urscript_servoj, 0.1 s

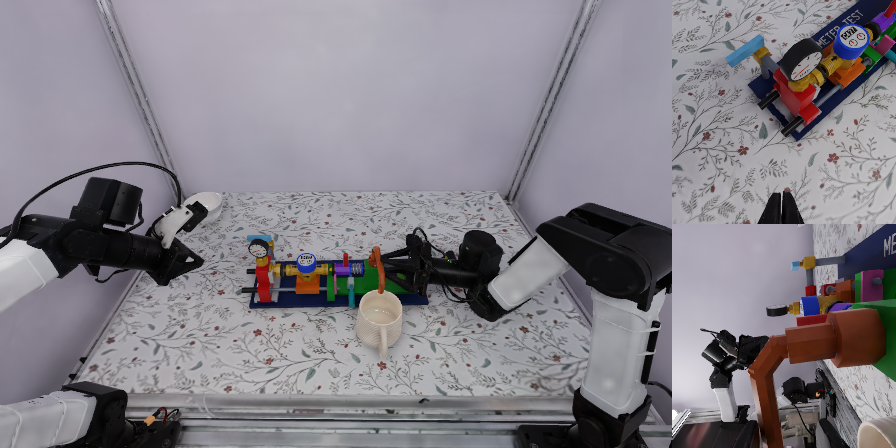R joints 28 111 35 74 -51 94, 299 -85 147, 18 98 -2, -8 -1 -100, 33. L joints -11 58 52 -46 18 22, 255 292 206, 52 -43 -74, -64 -77 0, 0. Camera -173 6 660, 77 2 -64, 1 -100 -2
servoj([0.4955, 1.9406, 0.6131, 1.2997, -0.8964, 1.6436]) # right
rq_move(162) # right
servoj([-0.1966, 1.0075, 0.9082, -0.8069, 0.3215, 0.3767]) # left
rq_move(255) # left

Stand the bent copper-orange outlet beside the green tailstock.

servoj([0.4261, 1.8296, 0.5464, 1.2777, -0.9289, 1.6164]) # right
rq_move(161) # right
